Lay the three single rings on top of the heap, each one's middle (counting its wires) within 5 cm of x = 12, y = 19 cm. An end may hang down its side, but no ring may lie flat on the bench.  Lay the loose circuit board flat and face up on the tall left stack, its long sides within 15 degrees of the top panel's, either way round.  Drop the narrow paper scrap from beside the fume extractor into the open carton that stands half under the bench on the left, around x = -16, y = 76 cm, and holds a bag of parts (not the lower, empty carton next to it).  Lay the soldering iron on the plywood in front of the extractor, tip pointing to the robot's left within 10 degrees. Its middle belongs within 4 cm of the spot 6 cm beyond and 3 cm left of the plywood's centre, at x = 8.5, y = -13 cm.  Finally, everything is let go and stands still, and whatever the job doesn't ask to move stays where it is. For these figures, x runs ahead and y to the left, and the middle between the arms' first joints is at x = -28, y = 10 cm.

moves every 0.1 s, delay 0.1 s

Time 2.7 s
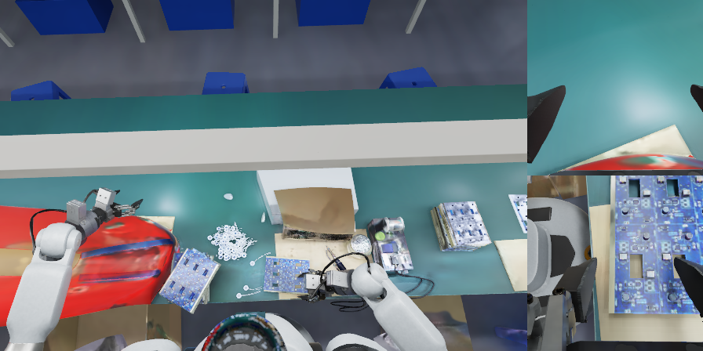C562 R524789287438579504507500600065e622722210 L376748362530560574593499463099e352707216

R498507504500499500500
R499508503e503497509
R500509502
R500507500
R501506501
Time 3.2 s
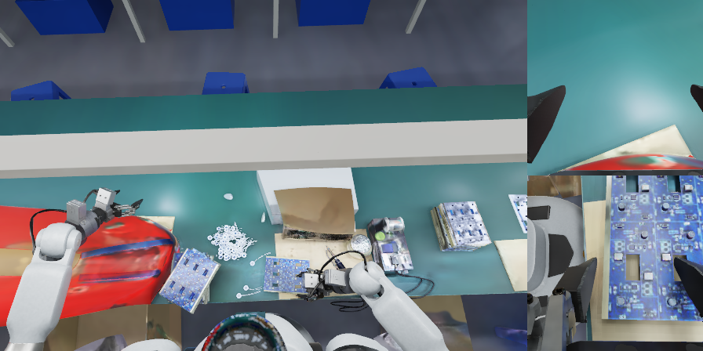C562 R524792288438579504506500600065e623722212 L376748362530560574593499463099e352707216

R501503501500500500479
R500502501500500500479
R500501500500500500485
R500501500500500499488
R500501500500501499488
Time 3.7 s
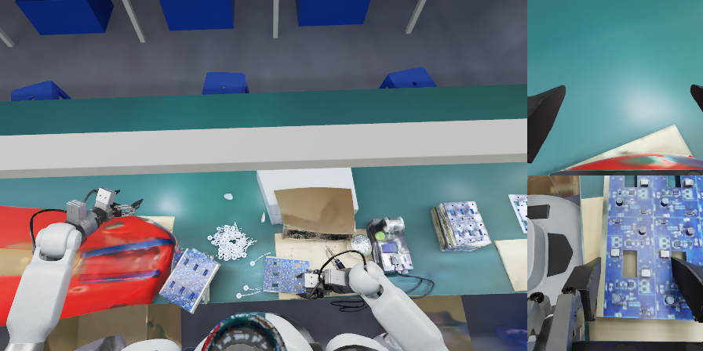C562 R524793288438579504506500600057e623722213 L376748362530560574593499463099e352707216

R500501500500501500488
hold
hold
hold
hold
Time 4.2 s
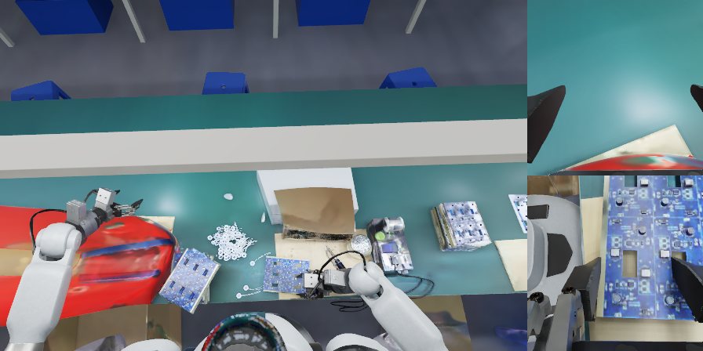C562 R524793288438579504506500600057e623722214 L376748362530560574593499463099e352707216

R500492499500498500490
R499483499500496500490
R491464500501488500490
R484451501501481500490
R475445503502476499490
R468445502502474499490
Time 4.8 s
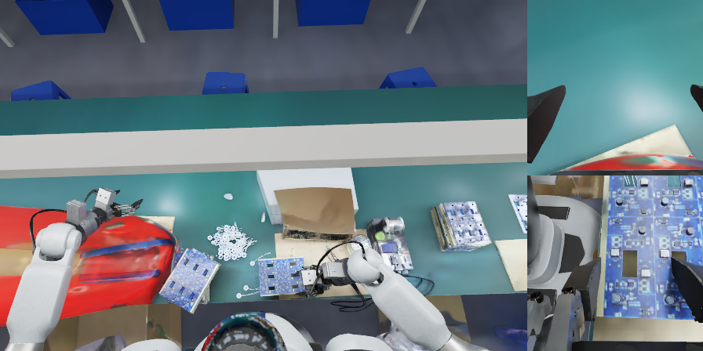C562 R520779287439578491487501599057e625719227 L376748362530560574593499463099e352707216

R455447503501473500490e470542596
R444448506502473501490e466515615
R435456508502473500490e458492623
R431465507501474498490e447478622
R428476507501474498490e435473612
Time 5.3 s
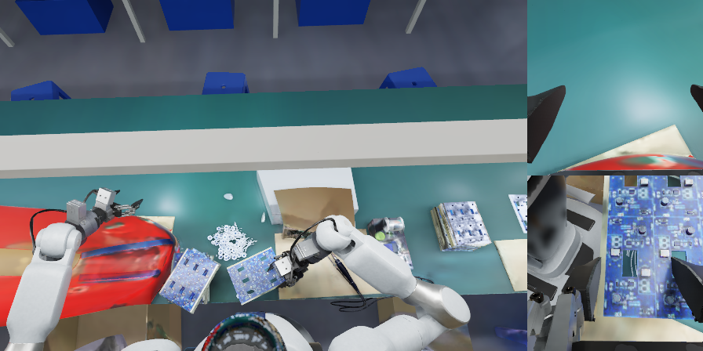C562 R497758289445577469451499587057e612727267 L376748362530560574593499463099e352707216

R432487507501476498490
R436497507501479498490
R436500506500480499490e425473556
R437502506500481499490e424467546
R438503509501482499490
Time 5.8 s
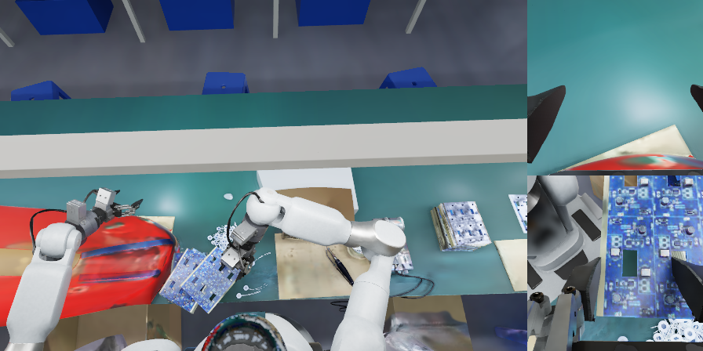C562 R463753290463578450419499559057e578716308 L376748362530560574593499463099e352707216

R449508508500488499490
R459512507500494499490e453481512
R474512506e474482507
R483510505
R493506503
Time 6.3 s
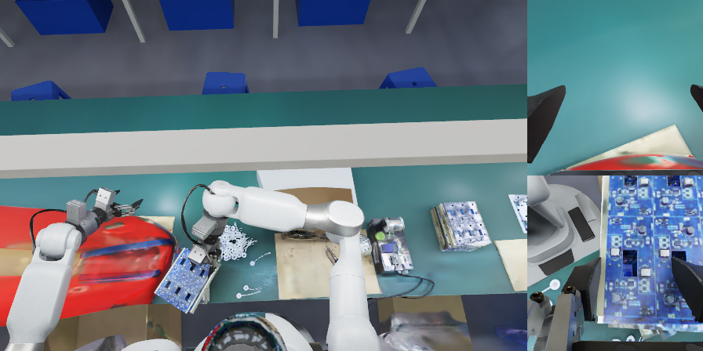C562 R442757293471579445411499545057e552706318 L376748362530560574593499463099e352707216

R497502500e498494501
Re500494501
hold
hold
hold
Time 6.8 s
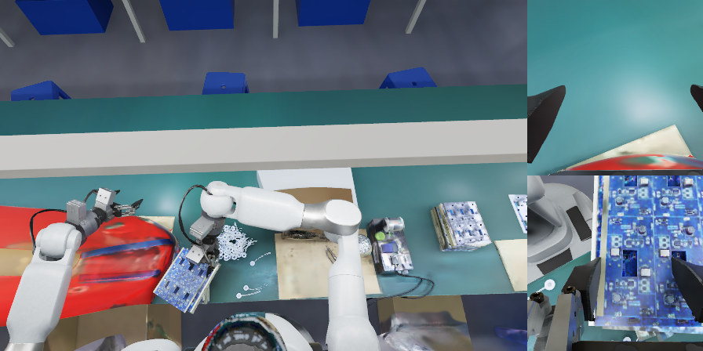C562 R441758293471579446411499546057e551703319 L376748362530560574593499463099e352707216

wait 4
R500502500
R500505500
R500507500e501486502
R501507500e501480503
R503506503501500499514
R502504502500500499509
R500502500500500499506e499489501
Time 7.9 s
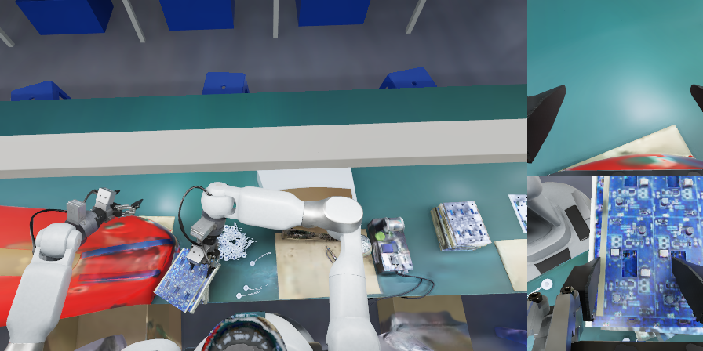C562 R441760293471579445411499546065e551699319 L376748362530560574593499463099e352707216

Re500489501
R501502501
R501502500
hold
hold
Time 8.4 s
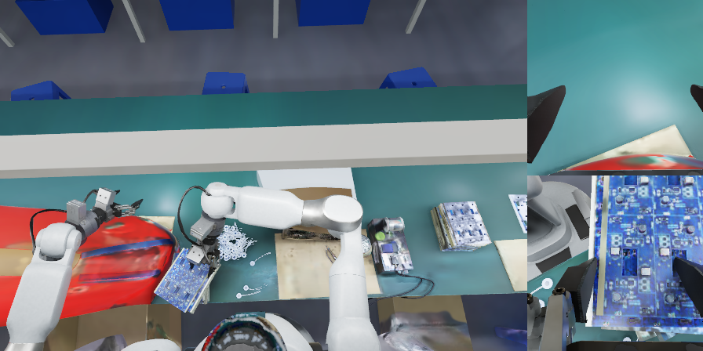C562 R441761293472579445411500546065e551697319 L376748362530560574593499463099e352707216

hold
hold
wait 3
R500491500
R500482500
R503477496500502500500
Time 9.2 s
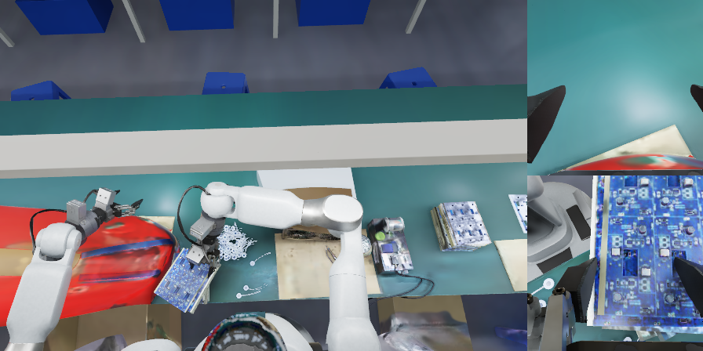C562 R441758293472579445411500546065e553694319 L376748362530560574593499463099e352707216

R507477491501503500500e513473499
R521487475503507499484e531474496
R533496462505510496484
R545506449504512495471
R547510448505514495479
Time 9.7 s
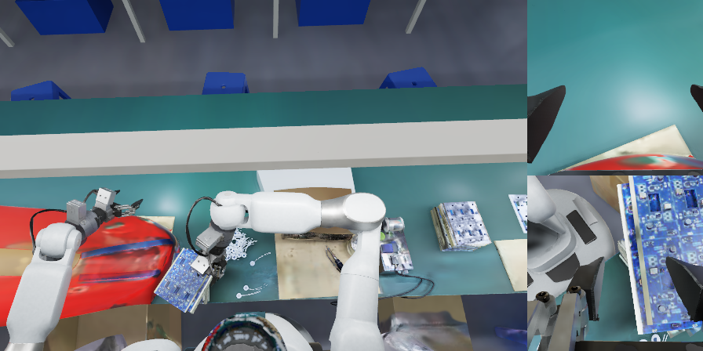C562 R449753284467582453419501559049e563687317 L376748362530560574593499463099e352707216

R546526465506516495484
R541541480505515495494e538490484
R535554499504516495500e526482488
R531560514506516494500
R522556512503511495500
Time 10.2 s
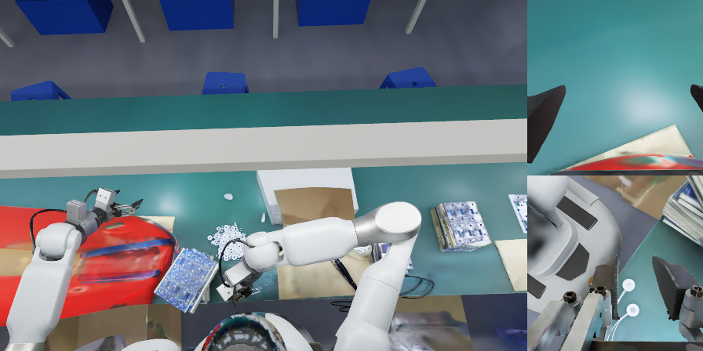C562 R469774278462589476443498582030e582685311 L376748362530560574593499463099e352707216

R514549505501506496500
R506535502500503499500e493503504
R502524499e489493505
R502511501
R501503501
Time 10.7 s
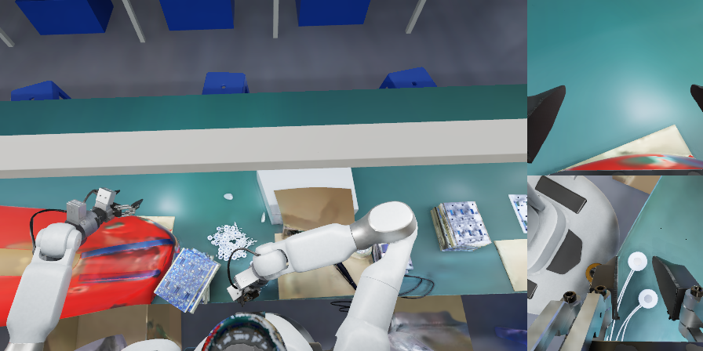C562 R472790279463590478447499585030e582687311 L376748362530560574593499463099e352707216

hold
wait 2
R498503501
R497507501
R497510500e486489506
R498509500e484483506
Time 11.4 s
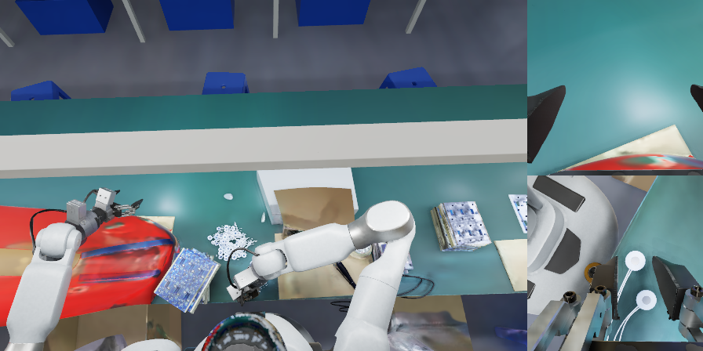C562 R471792279463590478447499585030e580687312 L376748362530560574593499463099e352707216

R502508503
R502506502
R501504500500500499476e488485503
R500503499500500499476e485480503
R503503501500499499484
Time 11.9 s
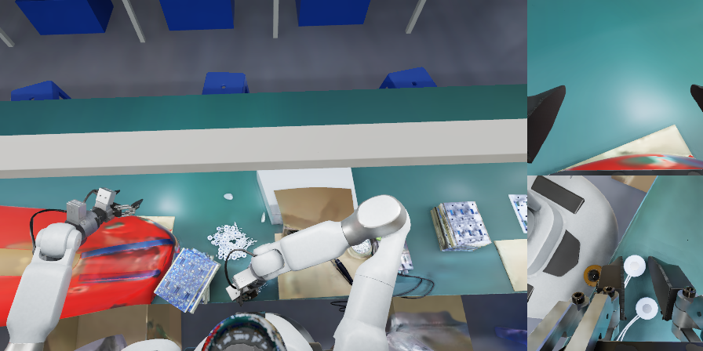C562 R470794279463590478447499585016e574681314 L376748362530560574593499463099e352707216

R503502501500500499491
R503502501500500499491
R503502501500500499491
R503502501
R503502501
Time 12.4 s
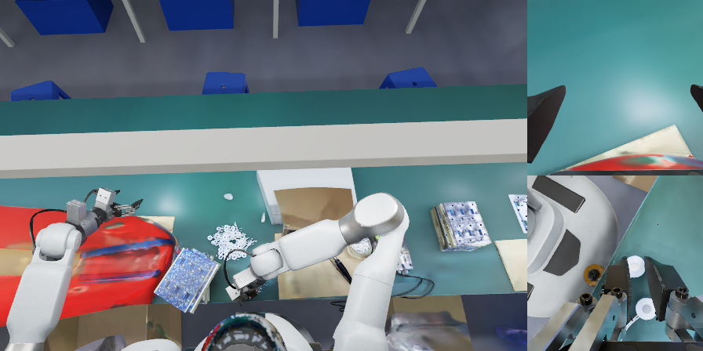C562 R470794279464590478447500585016e572678314 L376748362530560574593499463099e352707216

R503502501
R503502501
R501495506
R499487511
R489480531
R482478547e488475499
R477483563e483481501
R477488568502501501490
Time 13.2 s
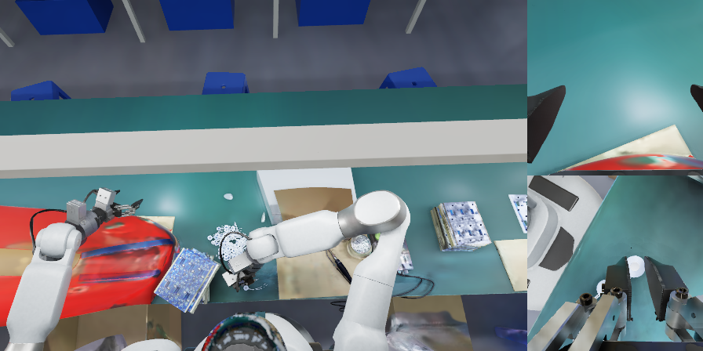C562 R466787294465591476446501584016e569672314 L376748362530560574593499463099e352707216

R476490569
R475489568
R479495559e484517507
R482501549e488525507
R487507529
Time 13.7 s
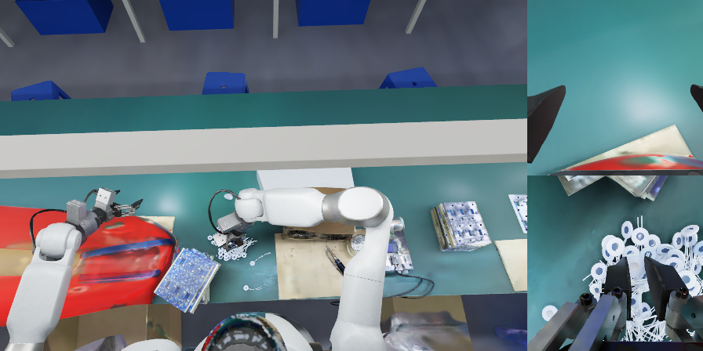C562 R458784322465591478447500585016e561672316 L376748362530560574593499463099e352707216

R489507519
R495505508500500500514
R498503502500500500514e503511501
R499501499500500500512e505510500
R498499497
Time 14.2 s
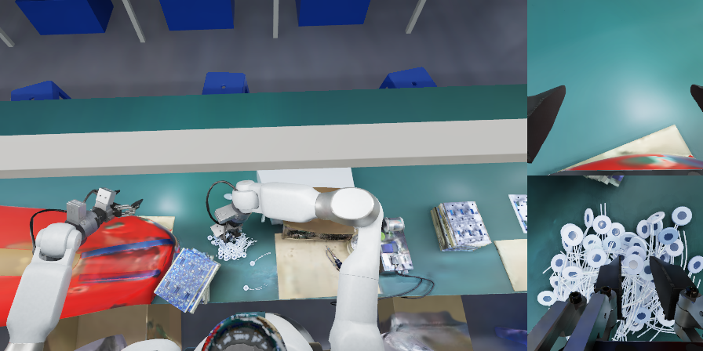C562 R456787329465591479448500585028e558678318 L376748362530560574593499463099e352707216

R498498498
R498499498
hold
hold
R503490497
R508481494
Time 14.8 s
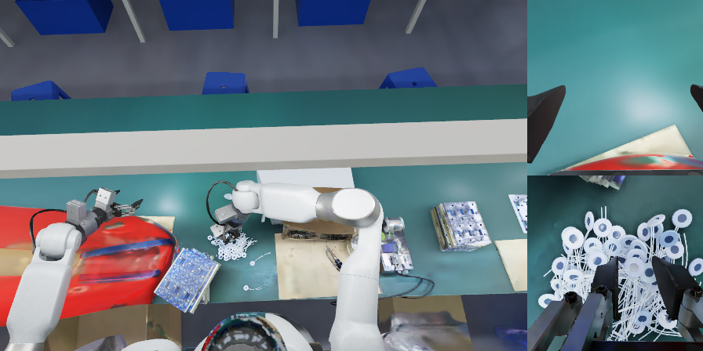C562 R455786328464591479448500585029e560679317 L376748362530560574593499463099e352707216

R524481484
R538487474e546494487
R551496464e557500481
R553500458
R543512463
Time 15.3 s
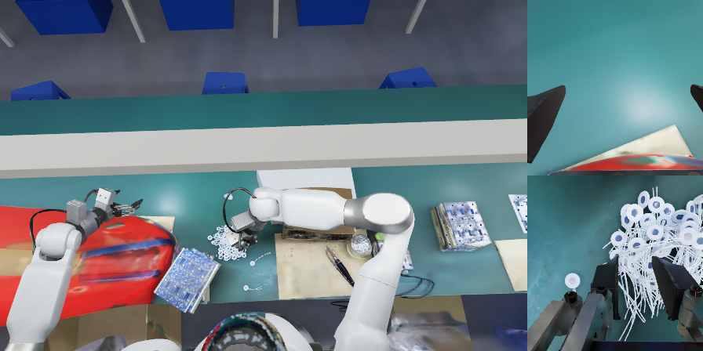C562 R475781316464591479448499586029e578676311 L376748362530560574593499463099e352707216

R532521471
R516522482
R506520490
R500512497
R501505499
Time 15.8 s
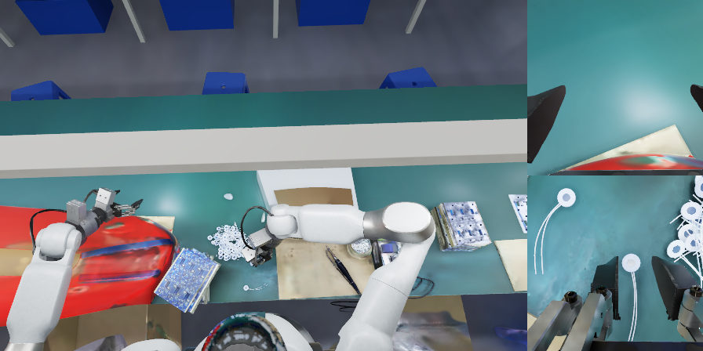C562 R482789308464591479448499585029e588679307 L376748362530560574593499463099e352707216

hold
hold
R501505502
R501509502
R501511500
R501510500
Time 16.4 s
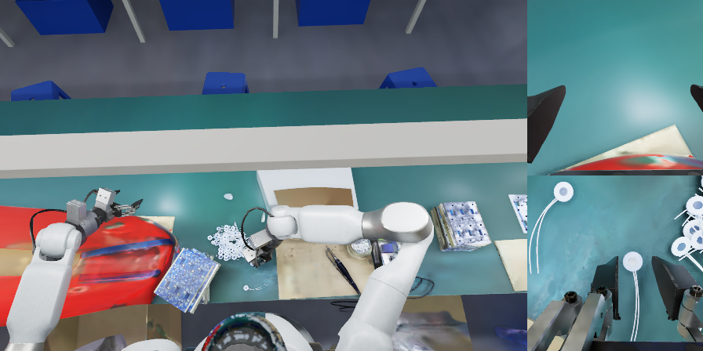C562 R483791308464591479448499585029e587680307 L376748362530560574593499463099e352707216

R501507500
R500506500
R500504500500500500477
R500503500500500500477
R500502500500500500484
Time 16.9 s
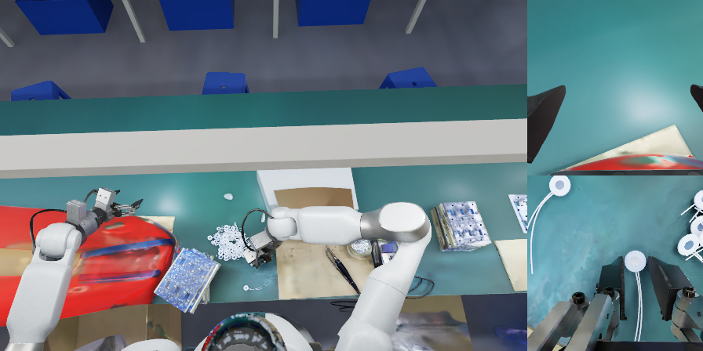C562 R483794308464591479448499585019e587681308 L376748362530560574593499463099e352707216

R500501500500500500491
R500501500500500500491
R500501500500500500491
R498491501
R496480503
R484468512
R473464518
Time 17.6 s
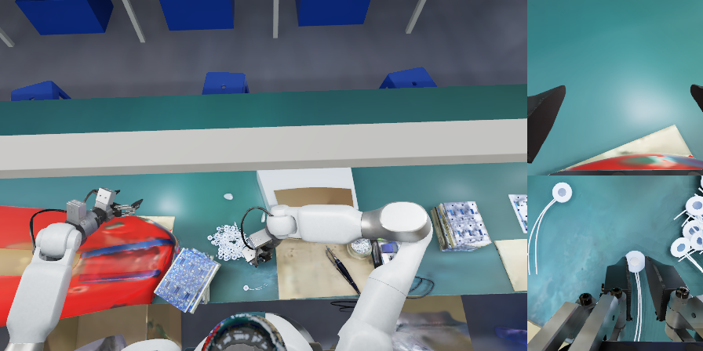C562 R481788309464591478448500585016e583680309 L376748362530560574593499463099e352707216

R457475530
R447487539
R450500537
R457507532e460520514
R472511521e474521509
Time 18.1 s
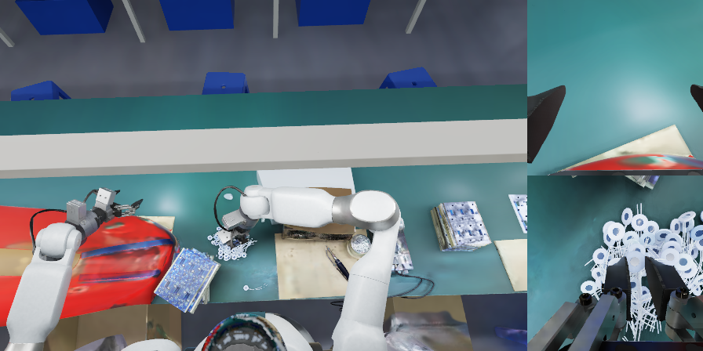C562 R460782323464591479447499585016e568678316 L376748362530560574593499463099e352707216

R482510514
R493506507500501500514
R497502502500500500514
R499500500500500500511
hold
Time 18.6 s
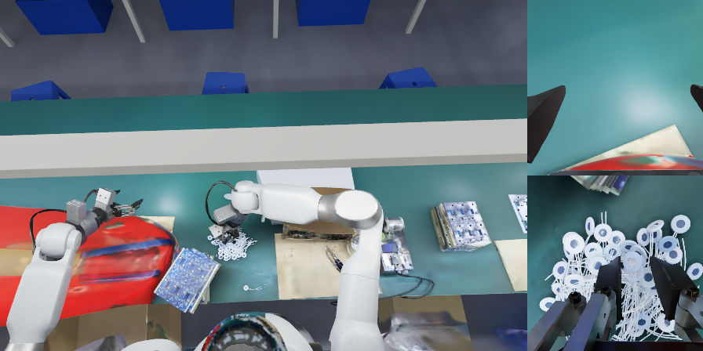C562 R454786328464591479448499585028e561684318 L376748362530560574593499463099e352707216

hold
hold
R502490496500502500500
R505481492500503500500
R513480476500505501500
R521485461500507501500
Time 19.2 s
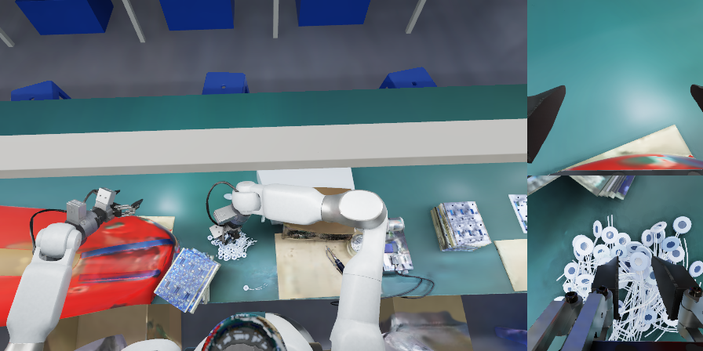C562 R456782326463591480451499587029e565683317 L376748362530560574593499463099e352707216

R530494442499508500500
R532497434499508500500
R533502430499507500500
R533503431499507500500e530485483
R527513443499505500500e518487489
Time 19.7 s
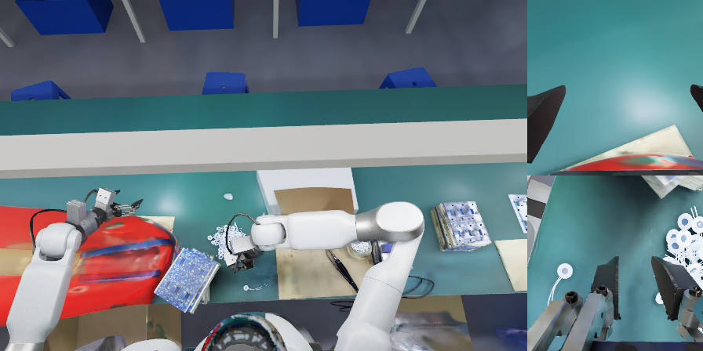C562 R470781300460591487467499595029e584684309 L376748362530560574593499463099e352707216

R521521458500503499500
R511522475
R505519486
R501510496e492493504
R500504498e493489503
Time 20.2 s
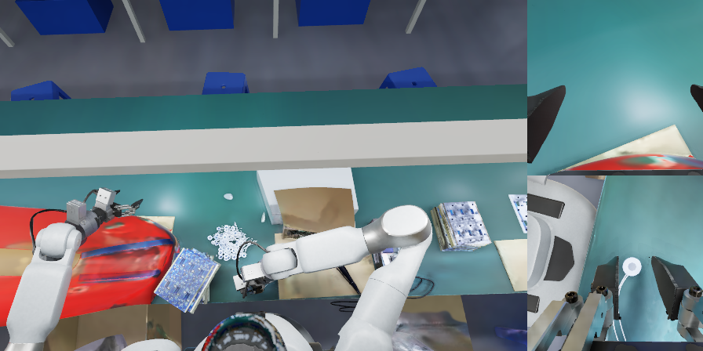C562 R476790285460591488472500596029e588684307 L376748362530560574593499463099e352707216

R501500502
hold
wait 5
R502504501
R503507502
R503509501e492488503
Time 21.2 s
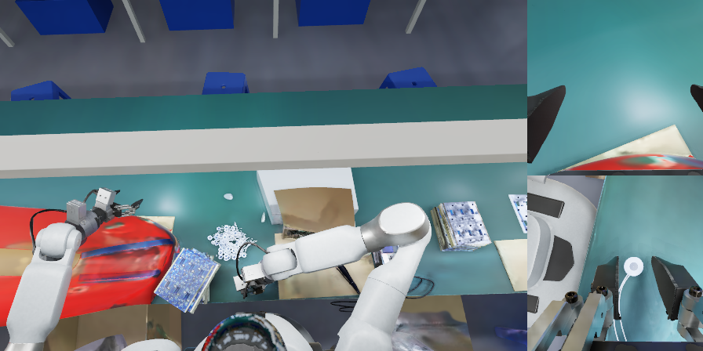C562 R476790286460591489471499596029e587681308 L376748362530560574593499463099e352707216

R502509500e488483504
R503507502
R502506501
R500504500500500500478e487483503
R500503499500500500478e483477504
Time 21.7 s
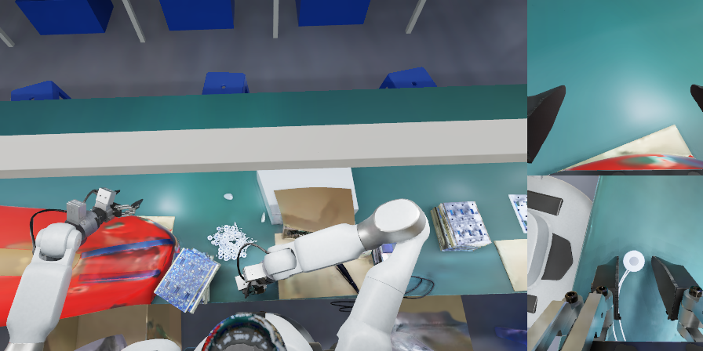C562 R477793286460591488472500596026e583677309 L376748362530560574593499463099e352707216

R503502501501500499484
R502501500500500500491
R501500499500499500491
R501500499500500500491
hold
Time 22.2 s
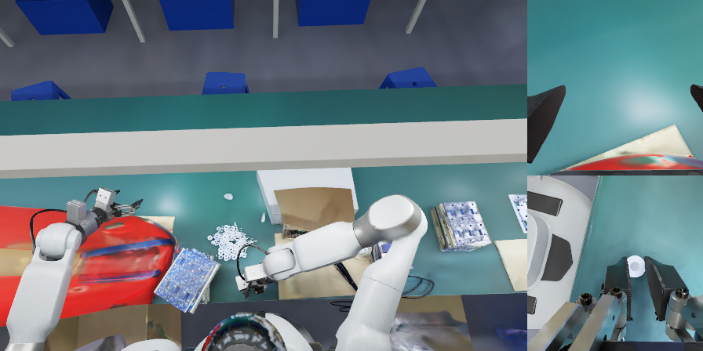C562 R477794287459591489472499596016e580672310 L376748362530560574593499463099e352707216

hold
hold
hold
R498494503
R495487508
R485480525e485473499
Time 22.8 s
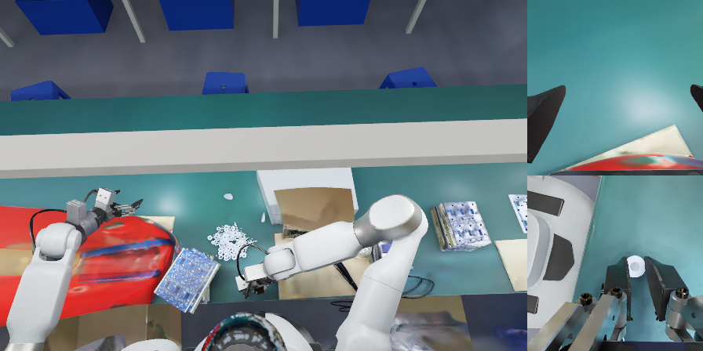C562 R477793286460591488472500596016e579671310 L376748362530560574593499463099e352707216

R478477539e477470501
R471481554
R468486559
R466488560
R467488559
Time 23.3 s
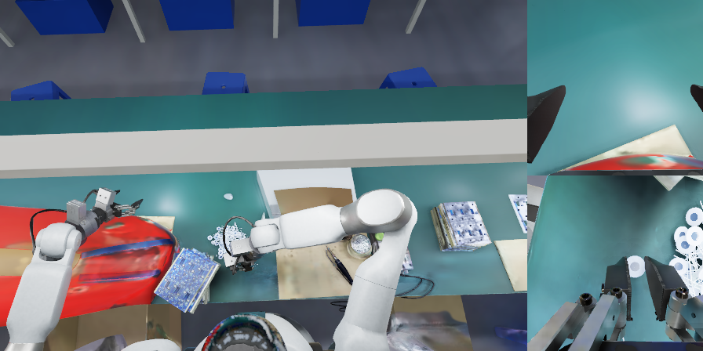C562 R466785305460591487471501596016e569663312 L376748362530560574593499463099e352707216

R472494550
R477502541
R485507526
R490508517e492514506
R495505508500500500514e498511503
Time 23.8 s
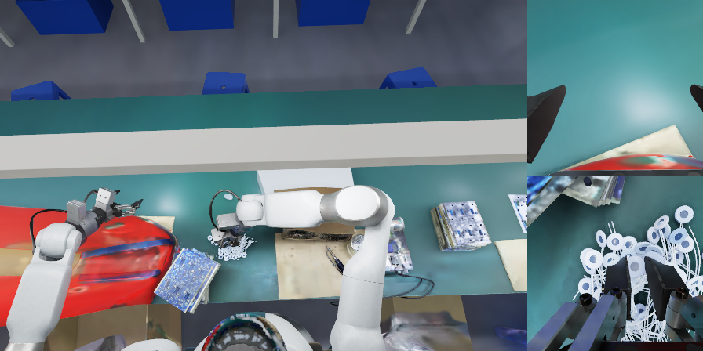C562 R455784324460591489472499596016e559665315 L376748362530560574593499463099e352707216

R497502503500500500514
R498499502500500500511
hold
hold
hold
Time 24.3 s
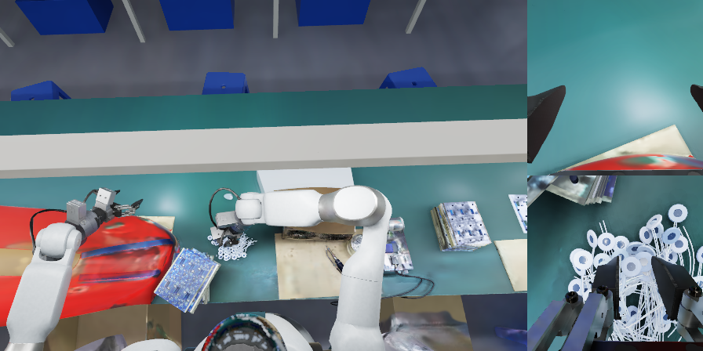C562 R455785326460591489472500596028e559667315 L376748362530560574593499463099e352707216

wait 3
R504492497500503499500
R508485494501506498500
R522480491502511496500
R534481488502515494500
R551488485502519492500e534477482
R560495483502520491500e536479479
